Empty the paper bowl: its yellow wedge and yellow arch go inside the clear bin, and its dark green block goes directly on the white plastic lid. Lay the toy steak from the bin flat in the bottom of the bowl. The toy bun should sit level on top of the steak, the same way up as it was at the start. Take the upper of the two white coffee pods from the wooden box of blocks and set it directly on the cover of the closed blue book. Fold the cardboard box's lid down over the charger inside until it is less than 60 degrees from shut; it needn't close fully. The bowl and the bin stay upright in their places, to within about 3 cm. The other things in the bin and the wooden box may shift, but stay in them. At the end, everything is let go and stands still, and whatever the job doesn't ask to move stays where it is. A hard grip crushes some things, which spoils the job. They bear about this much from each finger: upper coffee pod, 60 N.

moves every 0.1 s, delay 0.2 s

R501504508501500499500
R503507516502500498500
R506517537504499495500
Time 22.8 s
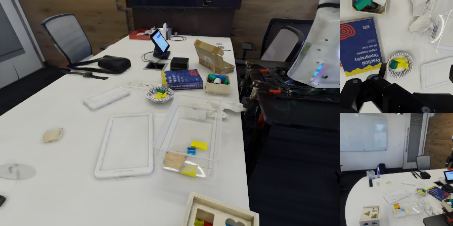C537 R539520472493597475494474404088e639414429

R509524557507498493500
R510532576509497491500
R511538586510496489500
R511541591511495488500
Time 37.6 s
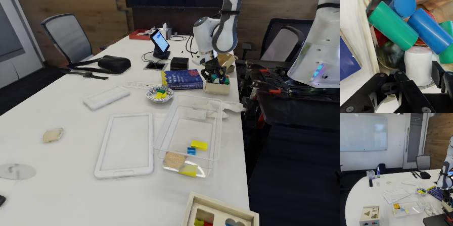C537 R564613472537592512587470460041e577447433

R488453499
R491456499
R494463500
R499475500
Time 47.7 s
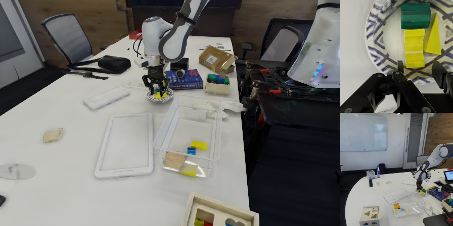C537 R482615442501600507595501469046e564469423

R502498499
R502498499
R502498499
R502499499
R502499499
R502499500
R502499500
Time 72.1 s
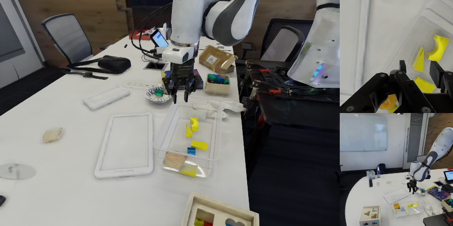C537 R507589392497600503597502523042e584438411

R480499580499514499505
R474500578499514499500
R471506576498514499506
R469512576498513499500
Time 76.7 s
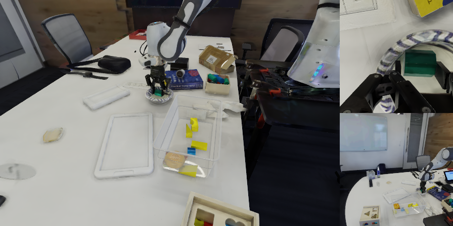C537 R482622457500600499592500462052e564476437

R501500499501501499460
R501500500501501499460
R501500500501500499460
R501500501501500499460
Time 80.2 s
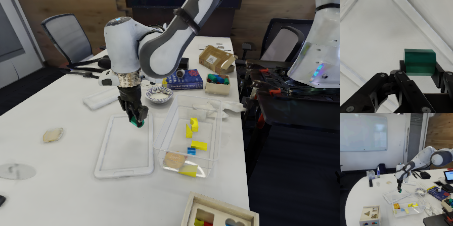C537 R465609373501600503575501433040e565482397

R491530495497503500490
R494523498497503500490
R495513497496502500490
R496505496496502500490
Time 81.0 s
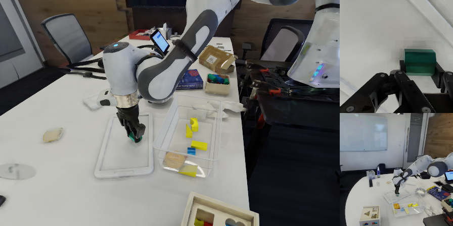C537 R463620370500600503573502432040e564496395

R499500498497501499515
R499500499498500500509
hold
hold
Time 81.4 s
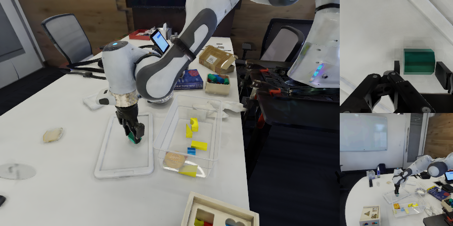C537 R463620370500600501571500430055e564497395

hold
hold
hold
hold
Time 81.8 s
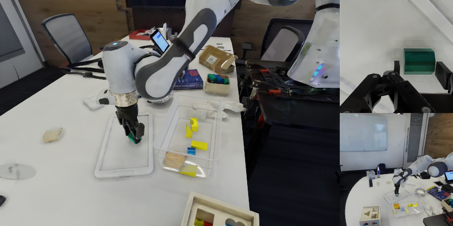C537 R463620369501600500572500431055e564497395

hold
hold
hold
hold
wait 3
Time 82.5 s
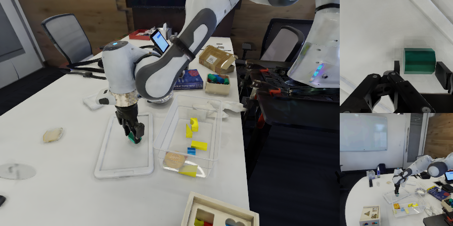C537 R463620369500600500572500431055e564497395

hold
R503491501
R505480501
R507463501
R509448501
R518430498499502499500
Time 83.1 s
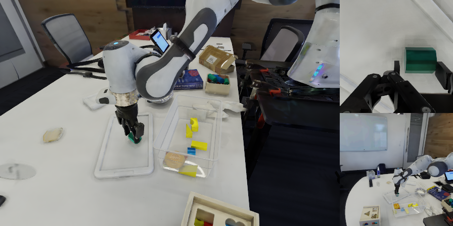C537 R462618370499600500572501431055e564493395

R528419495498503500500
R550423490496506502508
R570431486495509504508
R593452484493512505513
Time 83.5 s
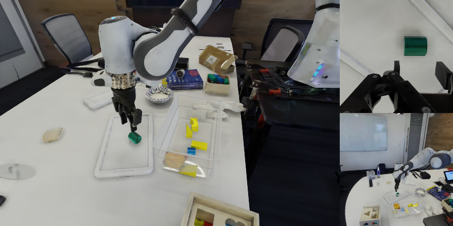C537 R462599368495600497571501430056e567476395

R617476487493515502507
R637508494493516499512
R649533501494516497507
R638553503495515496510
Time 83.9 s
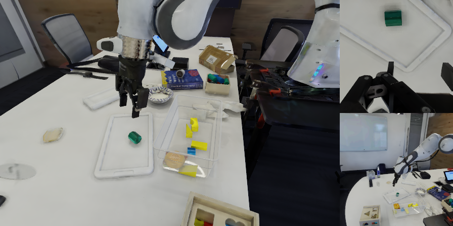C537 R470580357480597487564503423070e575455394

R615555500495513498500
R567550492496510500505
R528547484495508501500
R499545483496506501500
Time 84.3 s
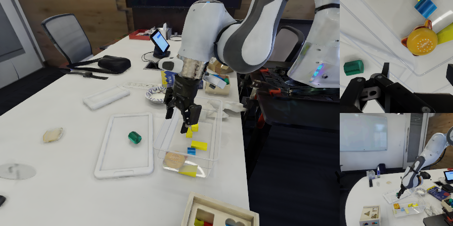C537 R509597355479596483553497415081e581448392

R485545483497505501500
R481537485497504500500
R481528484497503500500
R484517486497503500500
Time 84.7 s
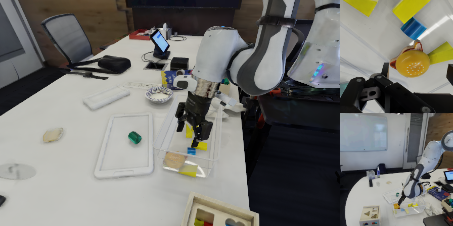C537 R511610353478596483551496414082e577456390

R487508488498502500500
R490503489498502500500
R492500490
R494500491
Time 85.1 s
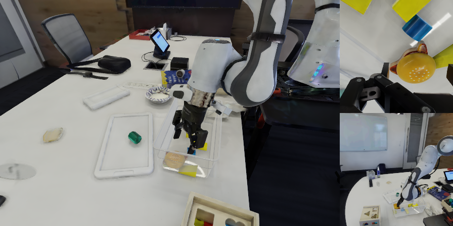C537 R509614352478596482550496414082e574461389

R495500492
R496501493
R498502495
R500502497
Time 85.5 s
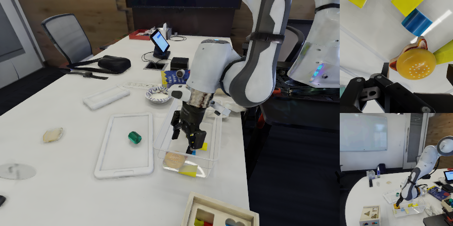C537 R507613350477595482549495413082e574462389

R501501499
hold
hold
hold
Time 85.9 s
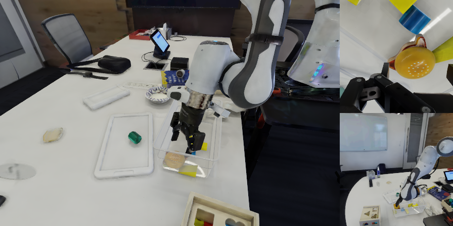C537 R507614349477596481549495413082e573462389

hold
R499503499500500500506
R498507497500500500506
R497511497
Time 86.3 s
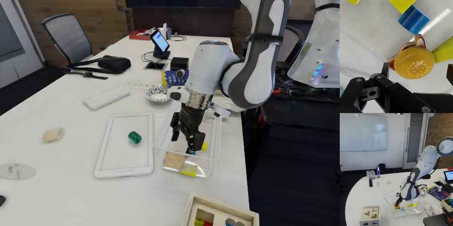C537 R507614349477596481549494413083e573463389

R497514497
R496516497
R495516496
R495516496
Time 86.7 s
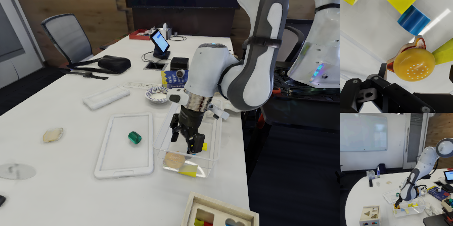C537 R507616349478596481549494413088e573464389

R494516496
R495515496
R495514496
R495510497
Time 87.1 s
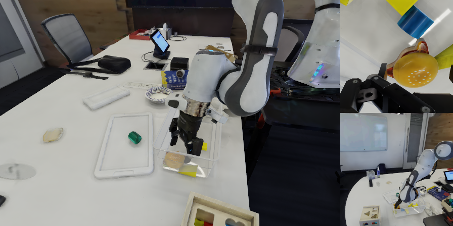C537 R506621348478596481549494413088e571468388

R496507498
R497504499
R498502499
R498501500
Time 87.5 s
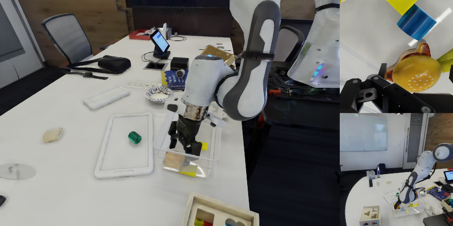C537 R506623347478596481549494413088e571471388

R498501500
R499501500501500501460
R499501501501500501460
R499501501501500501460
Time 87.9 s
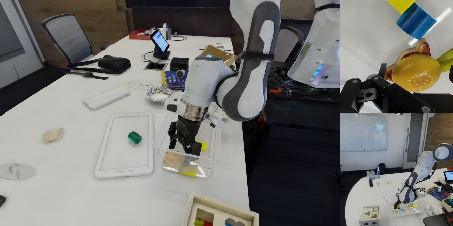C537 R505623347478596481549494413085e571471387

R499501501500500501460
R500501501500500500460
R500501501500500500460
R500501501500500500460
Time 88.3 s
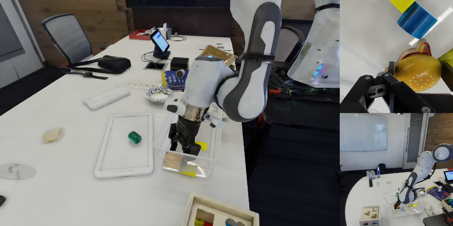C537 R505623347478596481549494413068e571471387

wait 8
R502493502
R504485504
R506477506
R508468507
R513450510
R517435512
